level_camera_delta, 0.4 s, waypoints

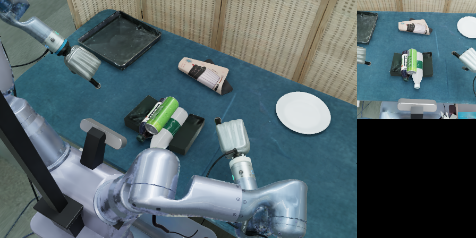R 145 893 600, -36 85 39, -24 -49 84, 87, tips -38 81 127, -46 154 134, -49 80 93, -60 80 76, -71 82 58. L -321 889 853, -22 97 13, 84 26 -47, 88, tips 21 69 139, 34 147 151, 41 67 105, 50 71 82, 65 73 70. Camera 1060, 0 80 60, 100 0 0

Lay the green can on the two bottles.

R533495473502513508507t500500500 L500500500500500500505t500501499i500500500
